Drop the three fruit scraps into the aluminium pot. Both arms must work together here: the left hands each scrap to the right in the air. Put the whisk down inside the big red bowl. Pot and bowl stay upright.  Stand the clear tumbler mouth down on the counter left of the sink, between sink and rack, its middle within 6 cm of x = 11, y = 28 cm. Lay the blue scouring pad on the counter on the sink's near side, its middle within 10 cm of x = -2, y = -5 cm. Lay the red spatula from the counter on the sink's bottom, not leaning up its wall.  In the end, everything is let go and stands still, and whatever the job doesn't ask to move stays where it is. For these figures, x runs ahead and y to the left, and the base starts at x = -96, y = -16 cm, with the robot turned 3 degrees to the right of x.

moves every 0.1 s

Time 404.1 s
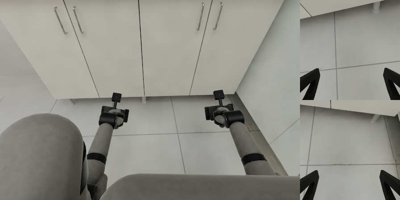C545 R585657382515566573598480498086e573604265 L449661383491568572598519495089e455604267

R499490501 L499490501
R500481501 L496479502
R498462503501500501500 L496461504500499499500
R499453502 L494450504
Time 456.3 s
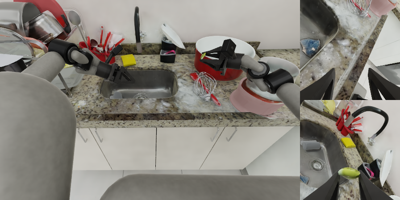C545 R548579391418516554535439571026e604576277 L476598375581557512549445432046e417559288

R534495511493504499500 L463508497496493512500
R535495510492505500500 L462508498496493512500
R536495510492505500500 L462508498496493512500
R536496508492505499500 L461510498496492513500e496493496
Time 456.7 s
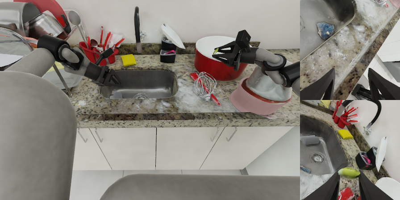C545 R562577395421522557540447575026e606572277 L463601374571569515562450439046e415555286

R537496507492505499500 L460511497495492513500e497493497
R536496504492505499500e506491498 L461511497495492513500
R537497504492506500500e505492498 L461511497495492513500
R536500501491506500500 L461510497495493513500
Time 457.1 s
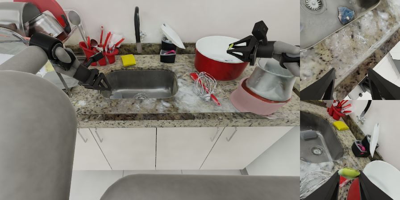C545 R576575396425527560545455577026e609568277 L449606373557581517575458449046e414552285

R537504500490506500500 L461511496495493512500
R536501499491505500500 L461510496495493512500
R538498499492506499500 L461510496495493513500
R537499496491506499500 L462510496495493513500
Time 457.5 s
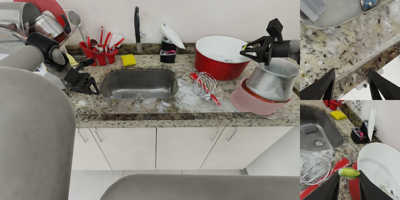C545 R589576395429535562551465579026e611563275 L435611372542590515585468459046e414550286

R537501495491506500500 L462509496495493513500
R537502494491506500500 L463510496495493512500
R536503492490506500500 L464509497495493512500
R536502491490505500500 L466510497495493512500e506490508
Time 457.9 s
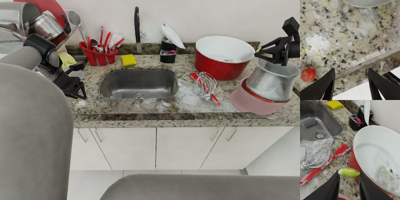C545 R603577392434543561557475578026e614559273 L419616370524596511593481470046e415548287

R535501491492505500500 L469508498496494511500e506490509
R523500494495504500500 L481502501499496507500
R518502494495503500500 L484500503499497506500
R518504493494503500500 L483504500498497506500
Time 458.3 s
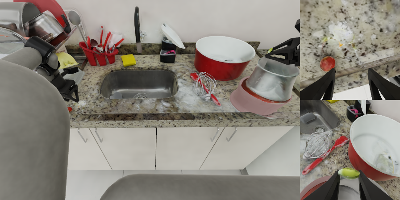C545 R612578390436547561561481577026e615555273 L409619369512599509597490477046e417546290

R520504494495504500500 L483504499498497506500
R516500495496503500500 L488503499498498505500
R509500497 L494502500498499503500e505492506
R508500497 L495501500499499502500e505491506
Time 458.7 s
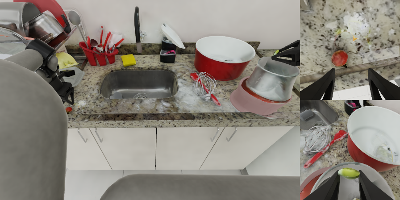C545 R616578388438550561563485576026e615554272 L404621368507600506598495480046e418545292

R508500497498501500500 L494498503500499502500
R511501497497502500500 L493498503500499503500
R510500497497502500500 L496501502
R509500497498502500500 L496502501499499502500
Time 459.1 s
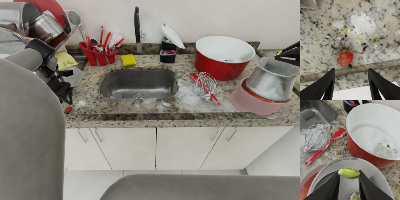C545 R619578387439551561564487576026e616553272 L402621368504600506598497482046e419544293

R509501496497502500500 L493501501499499503500
R508503497 L497500501
R505502498
R502500499
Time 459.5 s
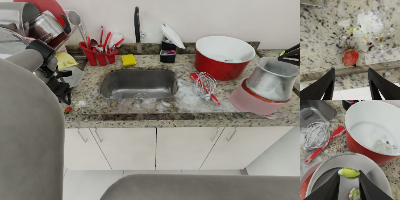C545 R621578386440552561565488575026e616552272 L400622368501600505599499483046e420544294

hold
hold
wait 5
R500499500500500500538 L499507500
R500499500500500500538 L499515500
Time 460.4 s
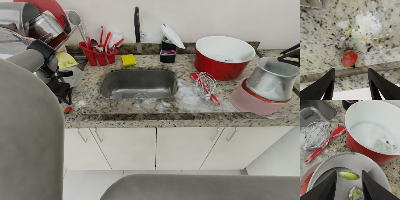C545 R622578386440552561565488575045e616552272 L401623368502600505598499482046e420545294

R500499500500500500528 L498522501
R500500500500500500510 L497527500
L497519501
L498512501
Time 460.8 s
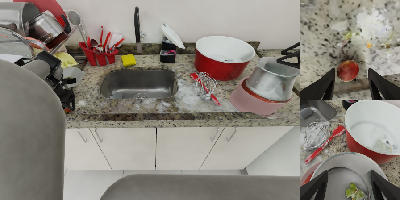C545 R622578386440552561565488575060e616552272 L401632368502600504598498482046e422549295

L497507502
L496506502
L497504501501500501495
L497501500501500501495
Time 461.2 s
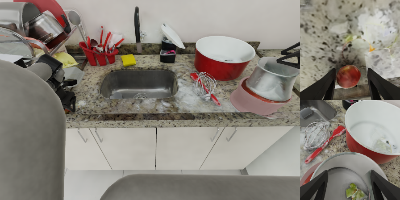C545 R622578386440552561565488575060e616552272 L401634368502600504598499482042e423551296

L497499501501500501490
L497498502501499500490
L498498502501499500490
L498498501501500500490
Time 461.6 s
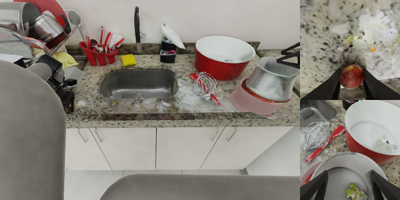C545 R622578386440552561565488575060e616552272 L401634368502600505598499482029e423551296

L498498500500500501490
L498499500500500500490
L499499500500500500495
L500499500500500500495
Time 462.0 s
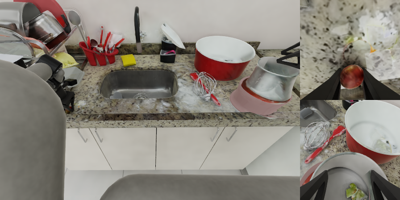C545 R622578386440552561565488575060e616552272 L401634369502600505598499482028e423551296

L500493500500500500495
L499486499500500500505
L499480499
L498479499e498483499
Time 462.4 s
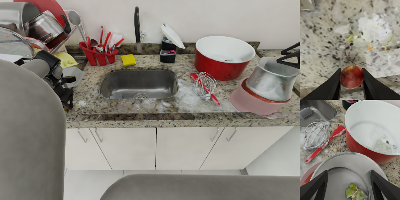C545 R622578386440552561565488575060e616552272 L401629369502600506598499481028e422549295

L499484498e499484500
L499486500
L496489499
L497491498
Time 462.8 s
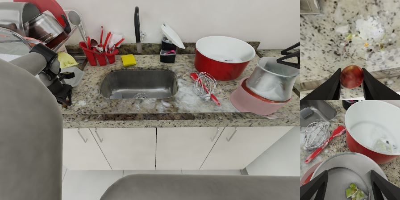C545 R622578386440552561565488575060e616552272 L401625370502600506598500481028e422545295

L498492496
L499491497
L500490498
L501493498
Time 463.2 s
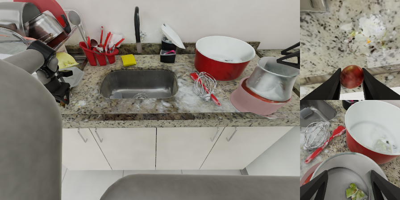C545 R622578386440552561565488575060e616552272 L400622370500600506598501482028e421543295

L502497497
L501499497
L501500496
L501500496
L500500496
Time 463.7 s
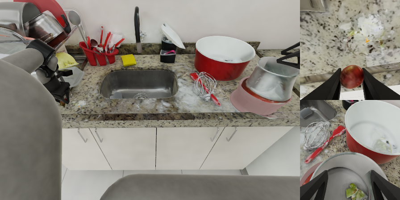C545 R622578386440552561565488575060e616552272 L400622369501600506598500482028e421543295

L500500498
hold
hold
hold
R491497503503498500500 L509496501501501497500
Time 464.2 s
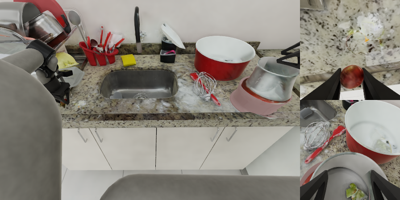C545 R621578386440552561565488575060e616552272 L401622369502600506598499482028e421542294

R481496506505497500500 L519493502502503494500
R471496510508495500500 L528490504504505491500
R466496511509494500500 L530489504505506490500
R465497511509494500500 L531489504506506490500
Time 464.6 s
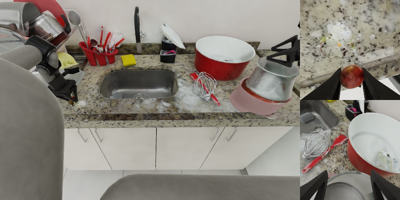C545 R611576390436546562560480577060e615555273 L413618369516598508596486475028e418541291

R465497510509494500500 L530488505506506490500
R465499509509494500500 L529486507506506490500
R464500507509494500500 L530486508506507490500
R463500506508494500500 L534486508507507489500
